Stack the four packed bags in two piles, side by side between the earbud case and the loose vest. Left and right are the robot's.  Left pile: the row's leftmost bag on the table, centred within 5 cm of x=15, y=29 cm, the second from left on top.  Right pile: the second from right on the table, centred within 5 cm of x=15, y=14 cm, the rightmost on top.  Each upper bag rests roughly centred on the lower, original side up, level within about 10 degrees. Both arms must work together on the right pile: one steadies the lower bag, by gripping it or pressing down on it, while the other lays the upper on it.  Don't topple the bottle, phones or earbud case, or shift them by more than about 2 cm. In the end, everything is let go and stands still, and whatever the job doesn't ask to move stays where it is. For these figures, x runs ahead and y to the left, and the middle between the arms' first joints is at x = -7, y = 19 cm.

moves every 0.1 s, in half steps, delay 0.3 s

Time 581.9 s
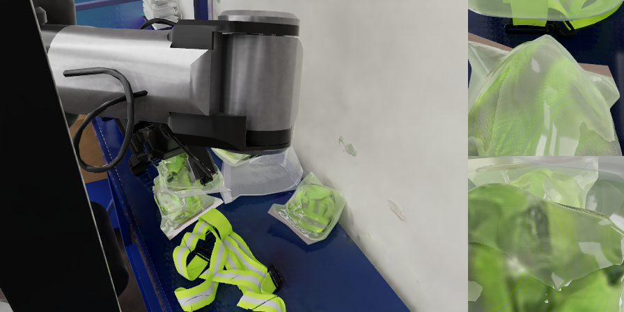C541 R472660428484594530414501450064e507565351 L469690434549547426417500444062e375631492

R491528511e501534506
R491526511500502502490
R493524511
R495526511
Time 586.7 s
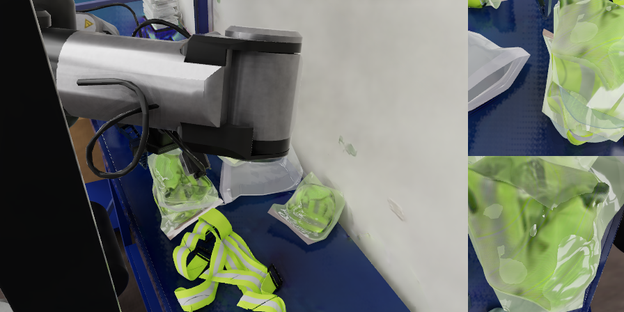C541 R469661433482594530414499449101e508570355 L466668454558558443430500428100e362619501

L499494506
L499492506500498502500
L498496504
L500496504502498500500
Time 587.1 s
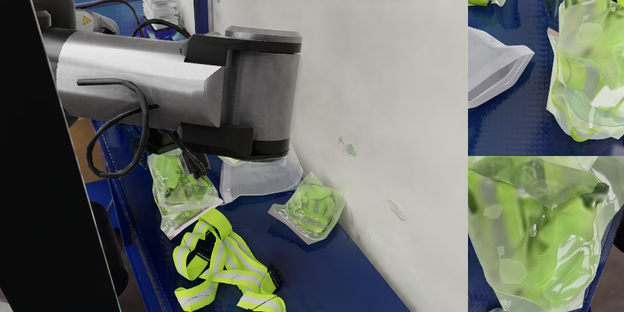C541 R469661433482594530414499449101e508570355 L466666455558559444431500427100e361619502

L498496504
L498494504500496502500
L499494506
L501494506
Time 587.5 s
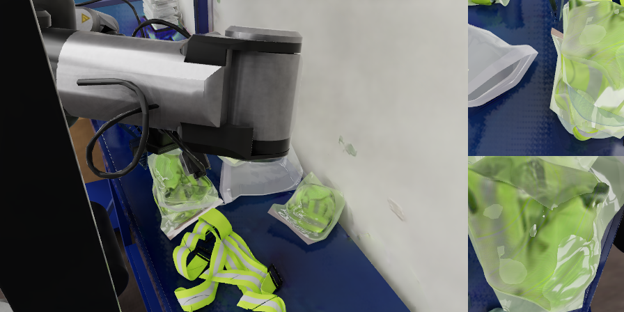C541 R469661433482594530414499449101e508570355 L466665456559560446432500427100e361619502

L499494506502498502500
L499494506
L500496504
hold
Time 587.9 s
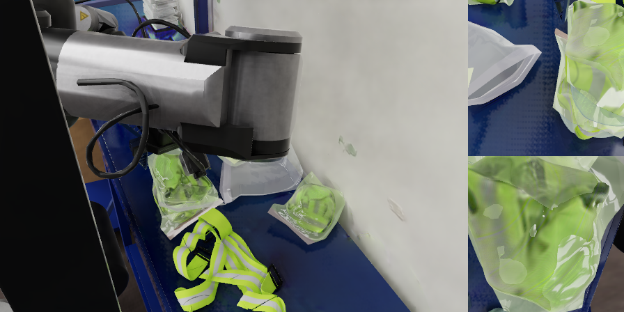C541 R469661433482594530414499449101e508570355 L466664457559561447434499425100e361618502

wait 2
R513502505500506498500e500502500
R548506519500522496500e500510500
R596512533498544496500e498520498
R638516539498564496500e498528496
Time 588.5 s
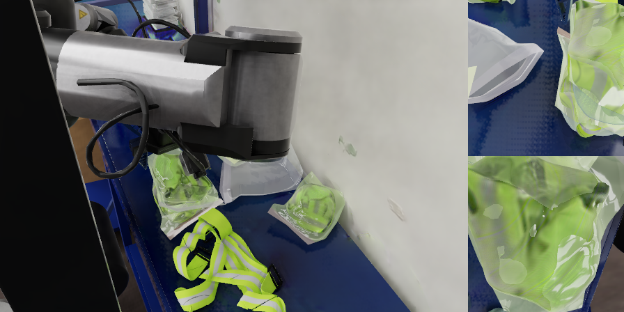C541 R469661433482594530414499449101e508570355 L466664457559561447434499425100e361618502

R666518530496578496500e496536496
R682520510496588498500e496540496
R684522488496594502500e493540493
R673524459496594504500e491540493
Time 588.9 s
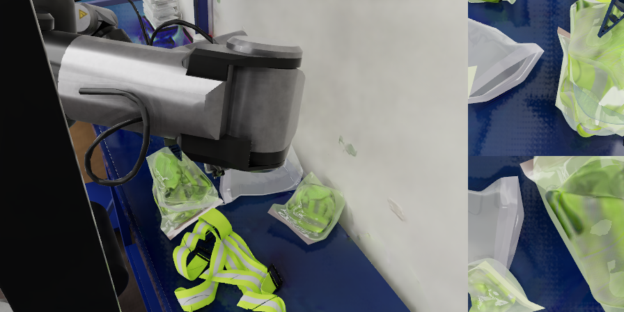C541 R491664438497595531401502484101e507574355 L466664457559561447434499425100e361618502

R651526441497590506500e491538491
R620528432497578506500e491532493
R585524439497560506500e493526495
R546516459498536504500e496516496
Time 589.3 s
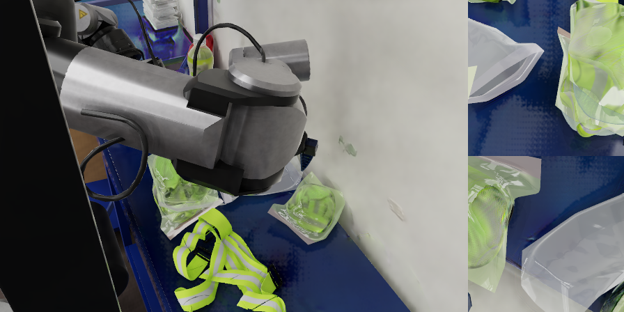C541 R524668436513596525409502541101e506581354 L466664457559561447434499425100e361618502

R517506484500514502500e498506498
hold
hold
hold
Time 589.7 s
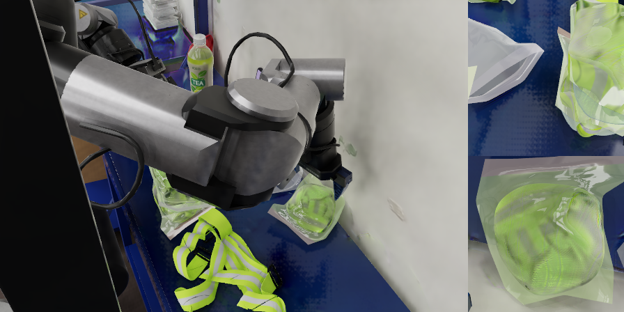C541 R543672424519597515435501576101e505586353 L466664457559561447434499425100e361618502

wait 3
L502502502500498500500e500502496
L511510507502494504500e507510493
L523520514503488508500e519520490
L536524517505482510500e531528487
L544528522505476512500e539532484
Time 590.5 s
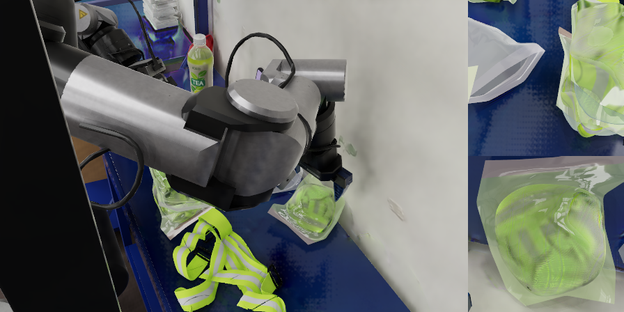C541 R543672424519597516436500576101e505586353 L466664458559562449435499424100e362619502

L555528525505472510500e548536481
L561526528505468510500e554536479
L565518528505466510500e562536478
L569510527505464508500e566534475
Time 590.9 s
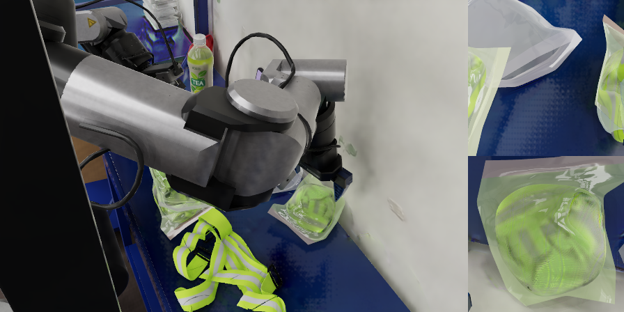C541 R543672424519597516436500577101e505586353 L474669463561568461448498415100e368624499

L569500525504462504500e564528476
L564494522504464500500e560524476
L558490518502468498500e554518477
L548488513500472498500e546514481
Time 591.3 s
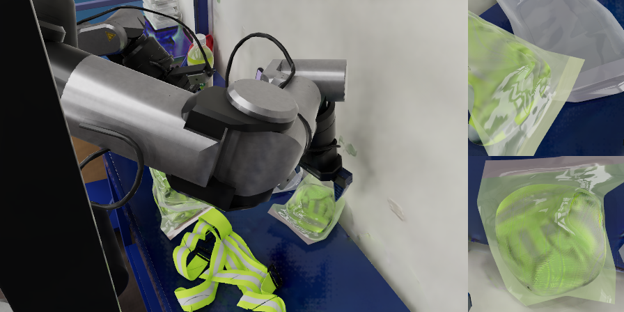C541 R543672424519597516436500577101e505586353 L487673471565574481473498404100e380631495

L535488509500478498500e537508484
L522492502502488498500e523506490
L508498499e510502495
L502500496
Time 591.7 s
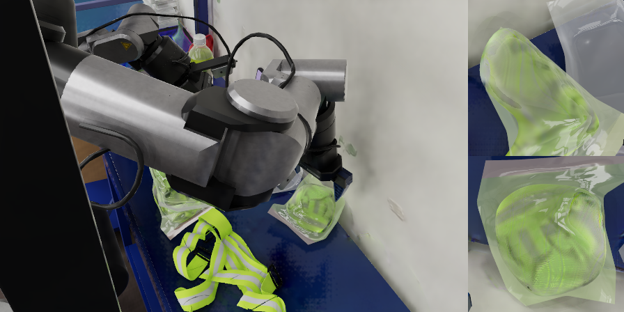C541 R543672424519597516436500577101e505586353 L498671476568573497497499400100e390634491

hold
hold
hold
hold
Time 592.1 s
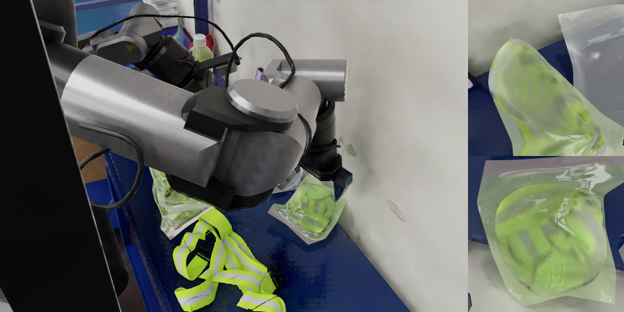C541 R543672424519597516436500577101e505586353 L500670476569573501501500400100e392635490

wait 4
R500510502 L506510501
R500522502 L514520501
R496528504 L518522500498498500500
R496530502 L520520500e517496510
R496530504 L520520502e517494514
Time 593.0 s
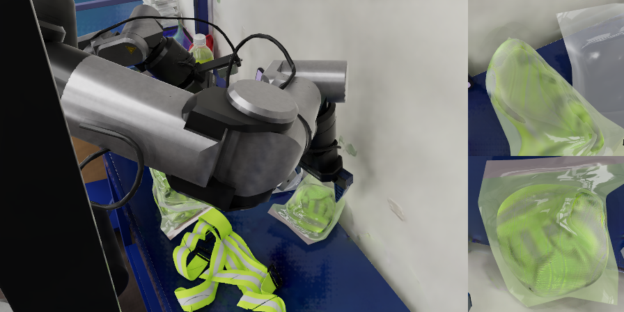C541 R544673423519597515436500577101e505587353 L500671476568573500500500400100e392635490

R498530502 L518520502502498500500
R496530502 L516522500
R498530502 L518520498
R496530502 L518522500e515496511
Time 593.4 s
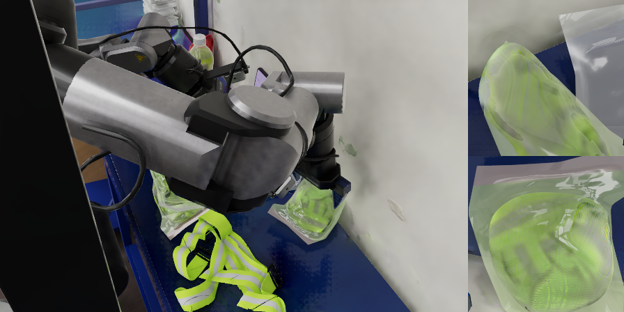C541 R544679424519597516436500577101e504590355 L505676476568573501502500400100e396635491

R498528500 L516522500500498500500e515494513
R498528500 L514524503
R498530500 L512524501
R496530502 L512524499
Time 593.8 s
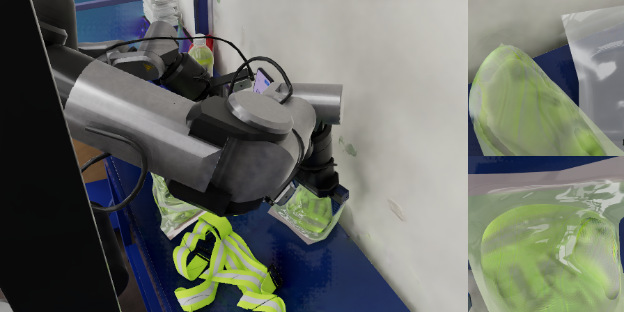C541 R544684424519597516436500577101e503593357 L508681476568573502503499400100e398635490

R496530502 L512524499
R496518502500500500460 L512524501e513496509
R498508500500500500460 L512526501e513494511
R498502502500500500460 L509516505500502500460
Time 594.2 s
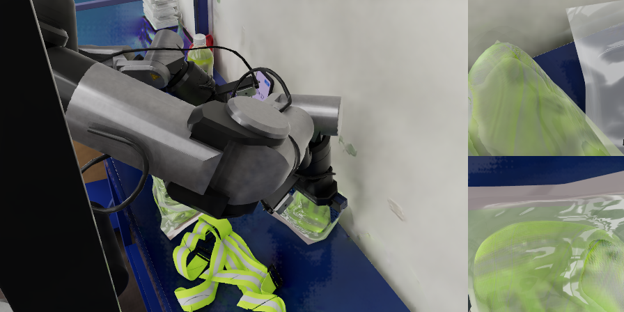C541 R544689424519597516436500577101e503595358 L510685476568573502504500400100e400635490

R498500502500500500460 L503504510500500500460
R498500502500498500460 L501498508500500498460
R498500502500498500460 L501498506500500500460
R498490502500500500460 L500498504500500500460
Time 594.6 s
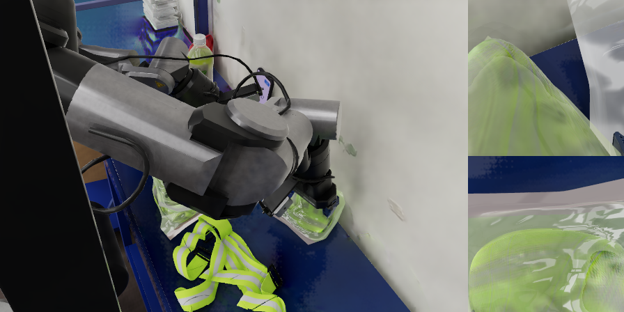C541 R543691424519597515436500577064e502596359 L512690476568573502503499400079e402634492

R498478500500500500460 L500498504500500500460
R502468502 L500486504500498498460
R504464504 L500474504500498498460
R505464506 L502468502e506492518
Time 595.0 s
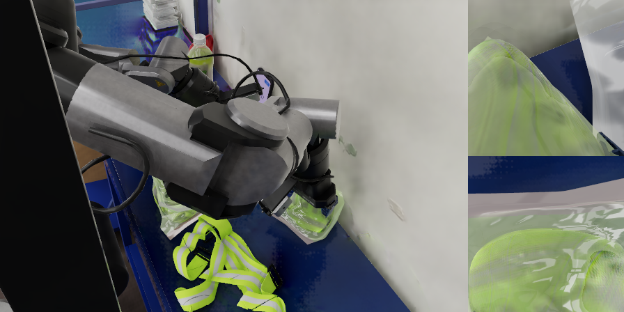C541 R543690424518597515436500577063e502596358 L512690477568573501503499400066e402634492

R504464504 L502470502e508490519
R504466504 L504468500
R504466504 L502468498
R504464504 L502466500
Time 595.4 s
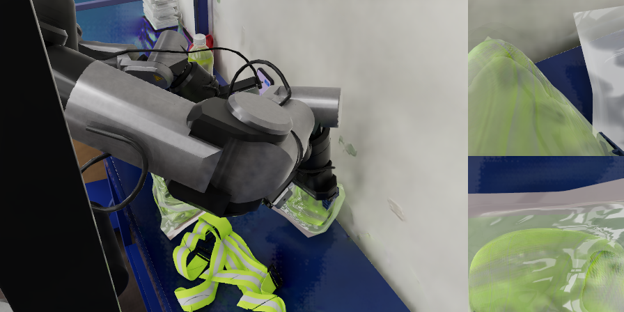C541 R543685424518597515436500577063e503593357 L512685477568573502504499400066e402633494

R504464504 L504466502
R504476504 L504474502
R502488504 L502480502
R502494502 L502486502e506492516
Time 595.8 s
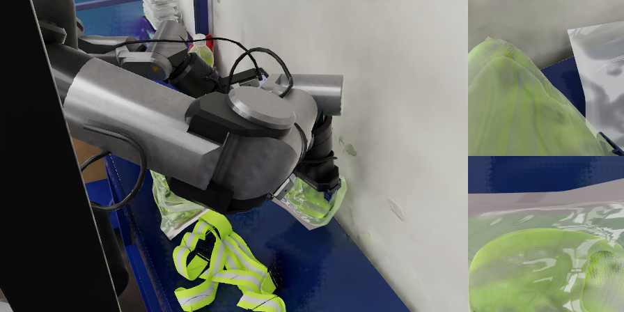C541 R543679424518597515436500577063e504590355 L512680477568573502504499400066e403632496

R502494502 L502486502e508490517
R502496502 L502488500
R502496504 L502488498
R502496504 L502492500
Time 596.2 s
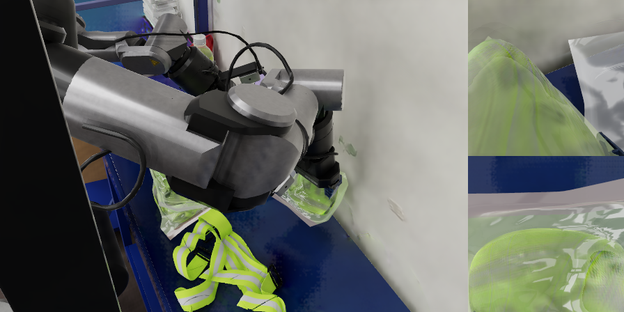C541 R543677424518597515436500577063e504589355 L512677477568573502504499400066e404631498

L502490500
L500490500
L502488500
L502488502e508490515
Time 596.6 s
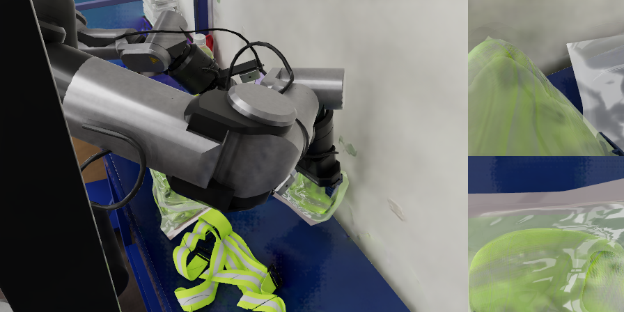C541 R543677424519597515436500577063e504589355 L512675477568573502504499400066e405630499

L502486502e508488517
L502488500
L502490498
L502492500
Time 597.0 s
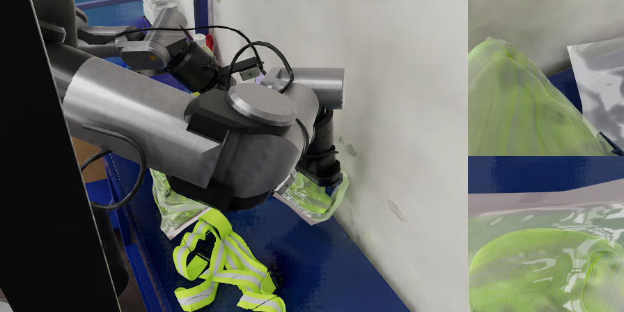C541 R543676424519597515436500577063e504589355 L512674477568573502504499400066e405629500

L502494500
L500496500
L500496500
hold
